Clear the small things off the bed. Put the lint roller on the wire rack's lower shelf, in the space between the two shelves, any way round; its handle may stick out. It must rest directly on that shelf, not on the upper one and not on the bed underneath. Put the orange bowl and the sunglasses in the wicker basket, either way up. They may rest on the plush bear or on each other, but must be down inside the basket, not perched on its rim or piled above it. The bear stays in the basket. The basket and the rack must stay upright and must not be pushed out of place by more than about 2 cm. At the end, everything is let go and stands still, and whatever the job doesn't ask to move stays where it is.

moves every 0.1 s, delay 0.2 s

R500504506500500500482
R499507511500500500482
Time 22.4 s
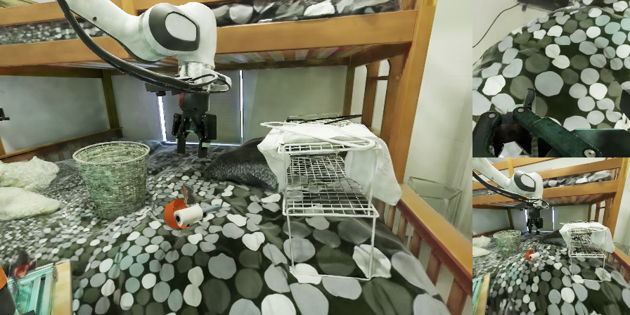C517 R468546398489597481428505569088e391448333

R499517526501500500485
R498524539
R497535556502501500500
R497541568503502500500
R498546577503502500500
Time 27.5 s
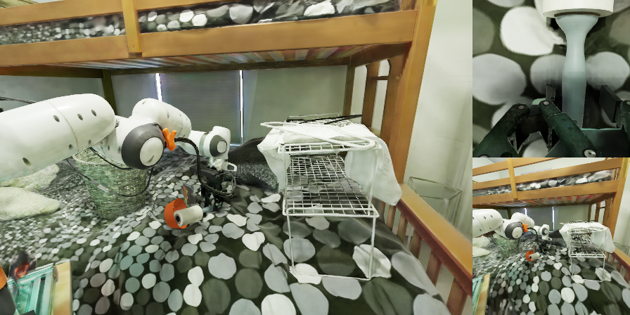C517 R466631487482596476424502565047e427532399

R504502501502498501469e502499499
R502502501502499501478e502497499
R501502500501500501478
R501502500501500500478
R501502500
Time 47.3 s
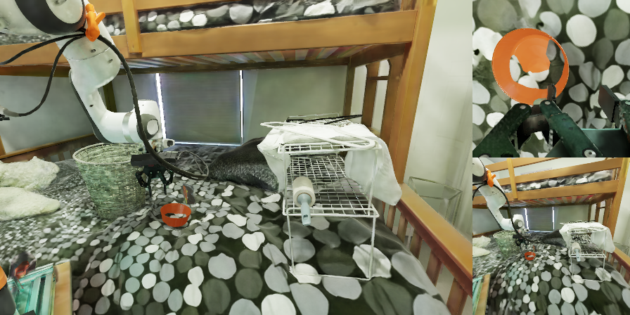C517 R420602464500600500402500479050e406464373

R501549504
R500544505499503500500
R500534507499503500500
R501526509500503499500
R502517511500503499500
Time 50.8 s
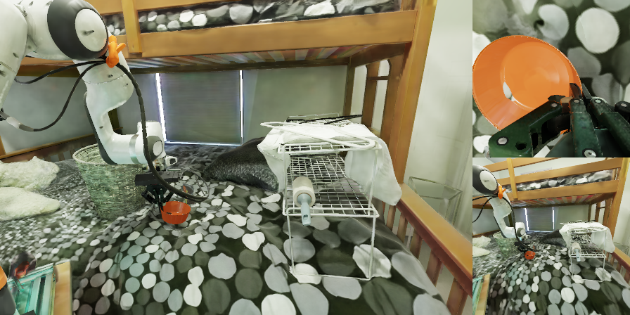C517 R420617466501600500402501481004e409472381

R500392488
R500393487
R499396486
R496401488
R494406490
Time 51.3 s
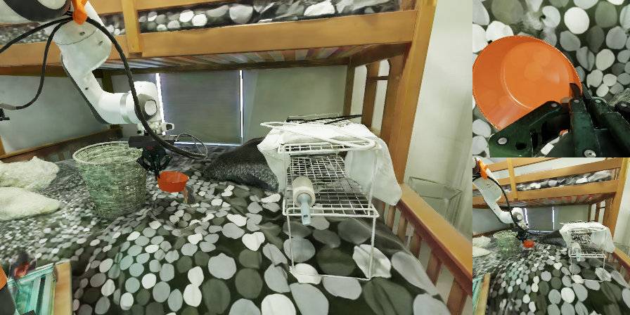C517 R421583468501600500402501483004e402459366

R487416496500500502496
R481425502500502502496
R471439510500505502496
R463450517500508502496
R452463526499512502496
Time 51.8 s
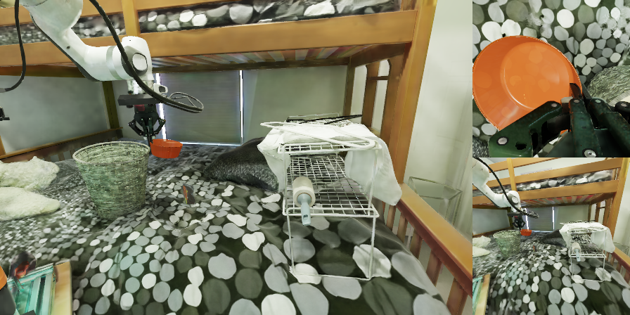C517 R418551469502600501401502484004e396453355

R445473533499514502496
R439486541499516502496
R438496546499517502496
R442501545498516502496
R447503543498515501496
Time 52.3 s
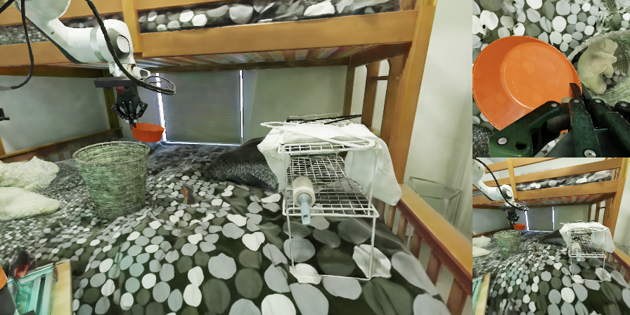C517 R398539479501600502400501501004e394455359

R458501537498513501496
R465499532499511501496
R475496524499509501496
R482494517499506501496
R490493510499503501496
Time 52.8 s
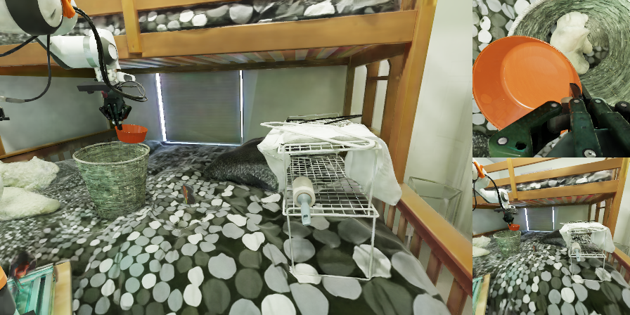C517 R379542493501600501402501519004e393462373

R496492505
R499492501
R500492499
R500492497
R500492497
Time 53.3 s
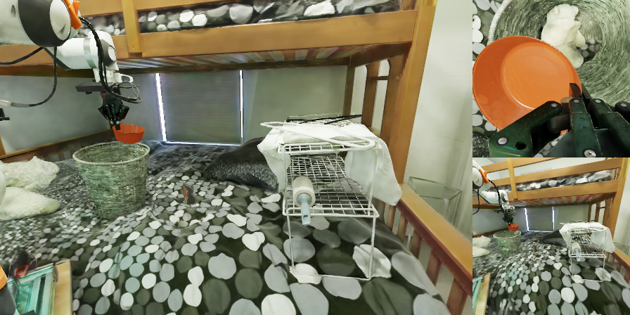C517 R376542497500600501403500524004e393465378

R499494497
R500496498
R501498498
R502499498
R502500499
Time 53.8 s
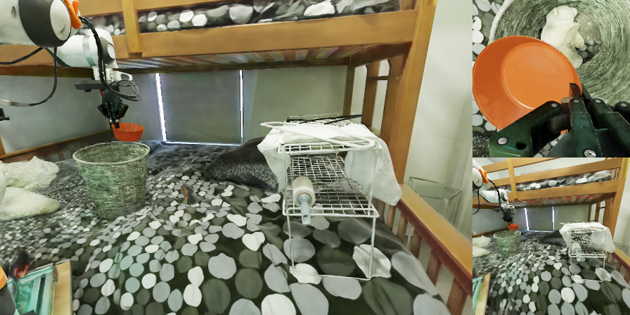C517 R375540497500600500403500524004e393465378

hold
hold
hold
hold
hold
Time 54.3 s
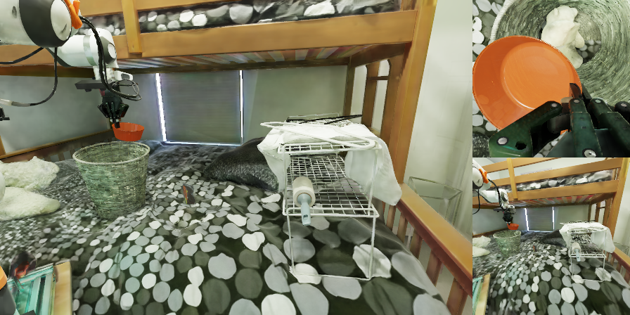C517 R376540497500600500403500524004e393465378

R498503498500502500496
R496506497500505500496
R490513495500512500496
R485519494500518500496
R478528493501524500496
R473534494502528500496
R475544495502524500496
R480550496503520500496
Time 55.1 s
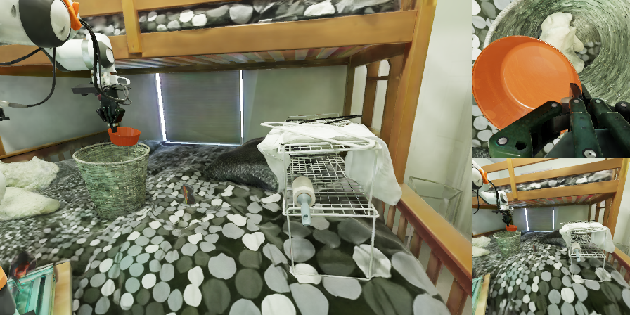C517 R372545495500600498408501539004e392465378

R488559499503514499496
R494566501503509499496
R497566502503506499496
R498564503503504499496
R498555503503504499496
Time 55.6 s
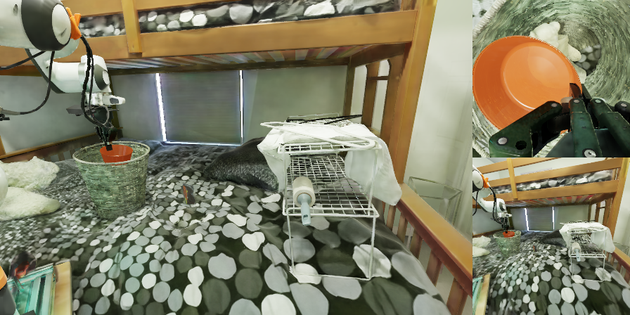C517 R366565492500600498416501555004e391467380

R498547504503503500496
R498538504503503500496
R498533505503503499496
R498527505503503499496
R498522504503503499496
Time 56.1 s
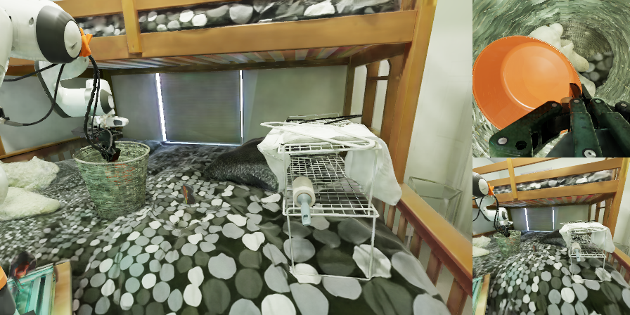C517 R365584492499600497417501556004e392472385

R498515504503503499496
R499509504503503499496
R499505504503503499526
R499504504503503499526
R499503504503503499524
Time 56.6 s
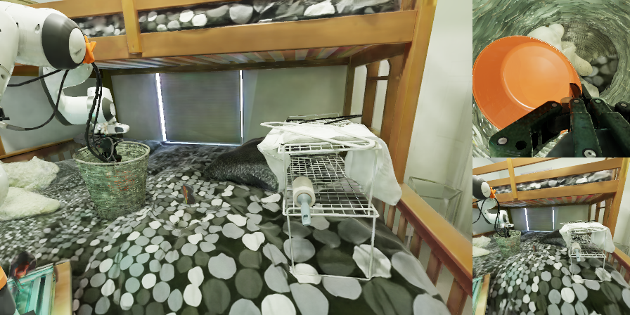C517 R365590492499600497417501556005e392474387

R499503504503503499514
R499503502502502499500
R500503500
R500501500
hold
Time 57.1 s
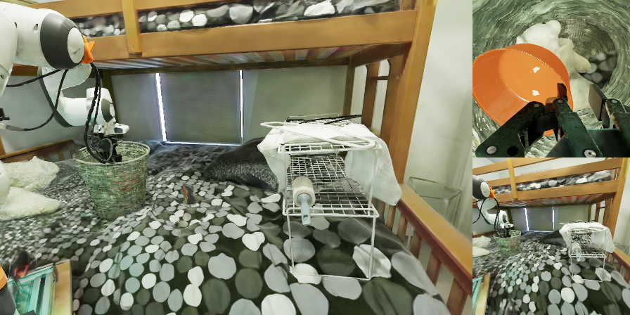C517 R365590493500600499418500557030e391474388

hold
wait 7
R501492499
R501486499
R502470499
R503457498
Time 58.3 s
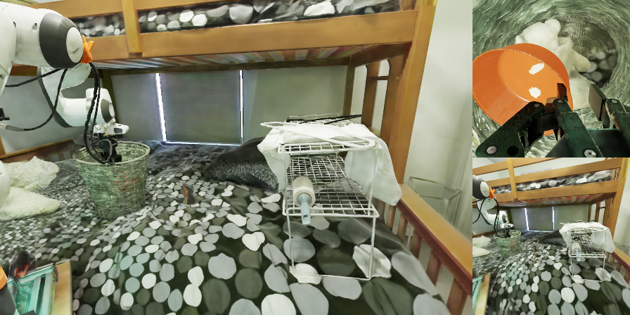C517 R365590493500600500418500558030e391474387

R505438496
R505424496
R506416496497499502500
R507415495497497502500
R519429495497492503500
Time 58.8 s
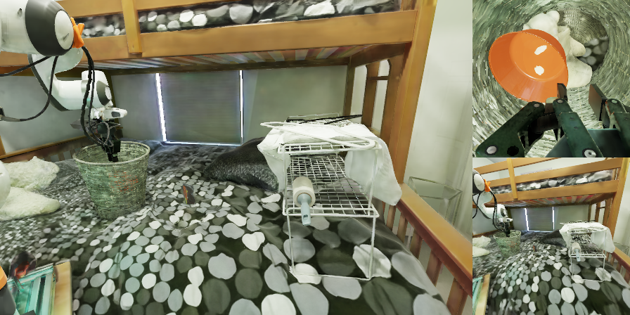C517 R367571495502600503419500559030e390468381

R530444495496487503500
R550468495496480503500
R564486495496475504500
R574500495495470504500
R579507494495468504500
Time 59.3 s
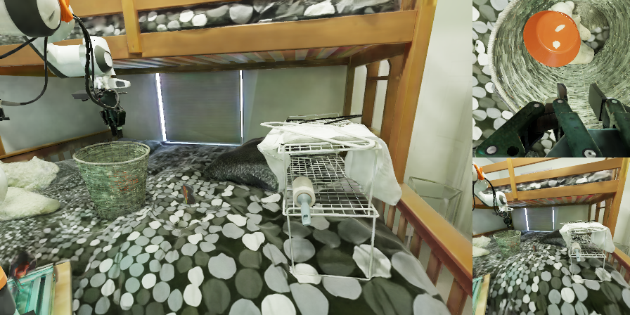C517 R379547494504600503413502549030e392462374

R578510494496467504500
R575512496496466504500
R568520500497469504500
R561527506498472504500
R552537516499476504540
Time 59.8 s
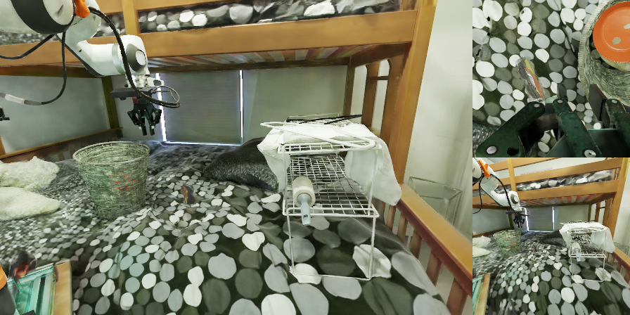C517 R412548492504600501401504513030e401463373

R546546525500479504540
R537558533500484503540
R531567539500488503540
R523574543501492503536
R519577545501495503526
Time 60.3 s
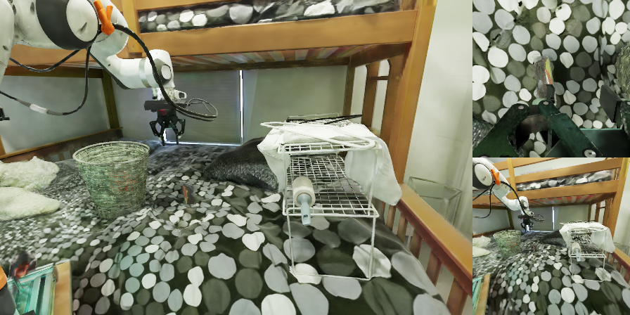C517 R431562494502600499401502488058e409470378

R516572543501496502516
R514565542501497501507
R512554538501497501500
R511545534
R510534528
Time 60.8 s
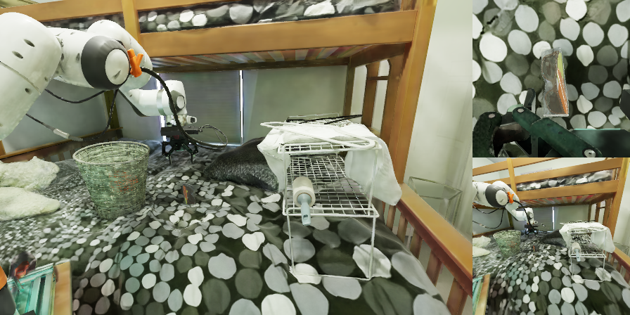C517 R436588504501600499401500484089e415487391

R510526523
R508517517
R507510512
R506507508
R505505506
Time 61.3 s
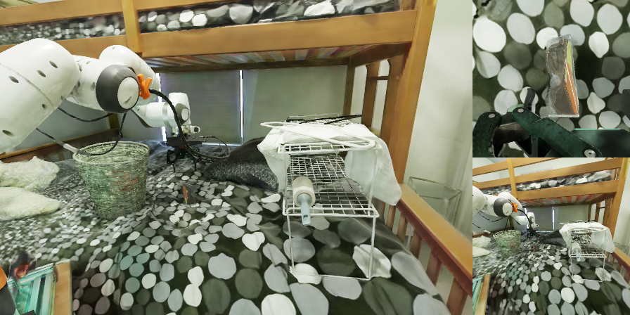C517 R438598511500600500401500484089e416498397

R505505504
R504506504
R504506503
R503504502
R501501501
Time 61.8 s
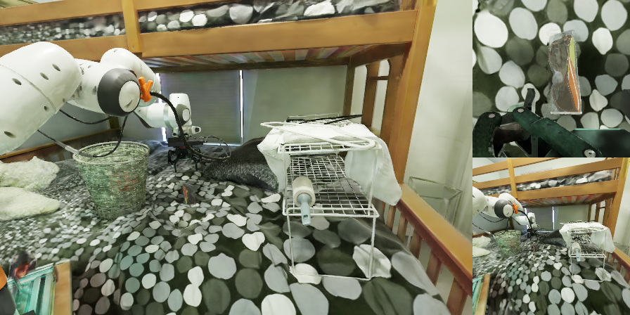C517 R438598512500600500402500483089e416500398

hold
R500498499
R499498499
hold
hold
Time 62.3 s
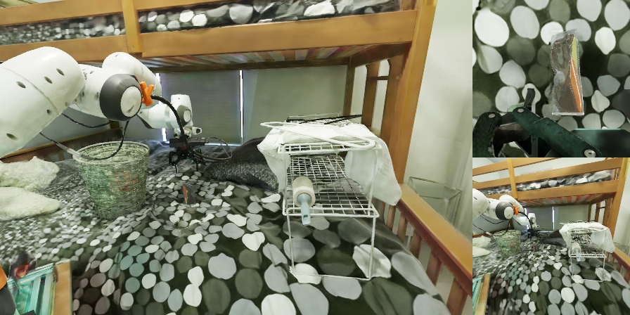C517 R439599513500600500402500482089e416502399

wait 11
R499505500
R497510501500499500500
R495524505500496500500
R492537510501494500500
R493549513502493500500
R495557518503493499500
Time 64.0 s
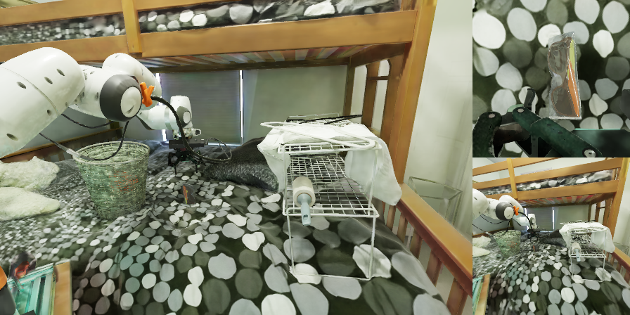C517 R438602512499600498402499480089e416504400

R500558519504495499500
R503557519504497499500
R505550518504498499500
R506544518504499498500
R506533518505499498500
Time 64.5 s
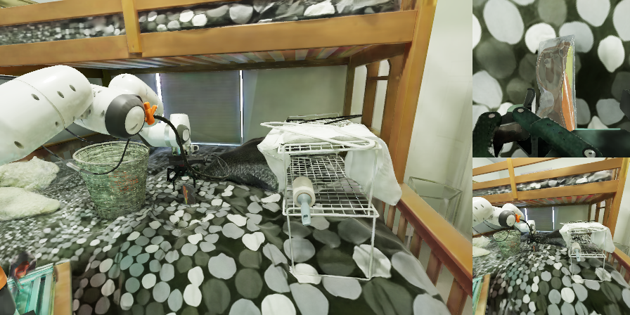C517 R434621512499600496403498474089e415514403

R506525517505499498500
R500500500500500500500
hold
hold
hold
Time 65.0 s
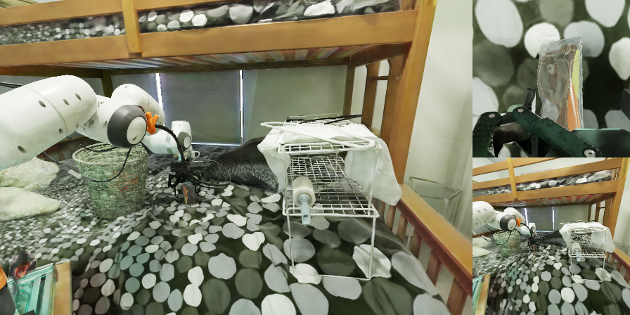C517 R435627512498600496403497474089e415519404

R501500501501500500500
R503501504502500499500
R503501504
R505502506503499499500
R507503509504499498500
R507505509504499498500
R507506509504499498500
R507508508504499498500
R506510508504499499500
R505512508504499499500
R505514508503499499500
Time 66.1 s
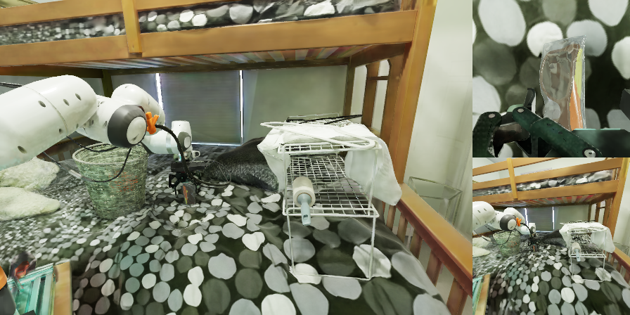C517 R435627512499600496403498474089e415519404

R504516508503499499500
R504518508503499499500
R504518508503499499500
R504518508504499499500
R504518508504499499500
R504518508504500499500
R503518508503500499500
R503518508503499499500
R502517507503499499500
R501516506
R500500500500500500500
R500500500
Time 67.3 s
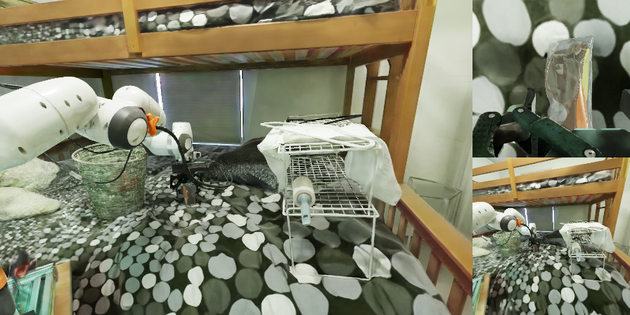C517 R437628513500600498403499474089e415520404

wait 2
R499500501501500502500
R499500502501500505500
R497499504503499510500
R496498507505499515500
R496495510507500517500
R498492512507500517500
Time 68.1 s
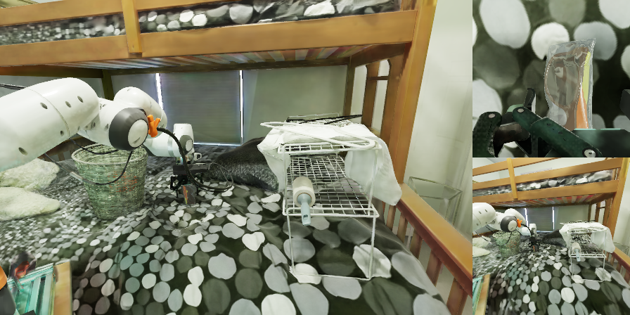C517 R436630512496600498404496473089e416521403

R498492512507501515500
R497494512506500514500
R497496510505500512500
R497497510504500510500
R498495508503501508500
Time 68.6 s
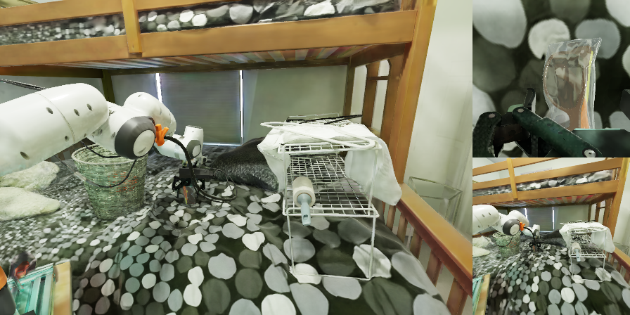C517 R436631513481598503406483471089e421524402

R498492507502501506500
R498490507502501505460
R498488506502500505460
R499487506501500505460
R499488506501500504460
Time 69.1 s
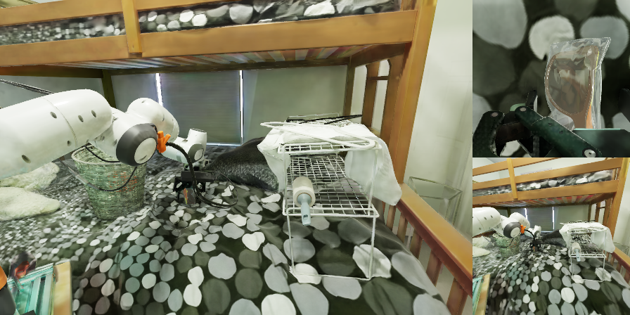C517 R435633514477597505407479471080e422528401

R500490503500500504460
R499494501500500503460
R499497500500500501460
R500500499500500500467
R499501499499500500475
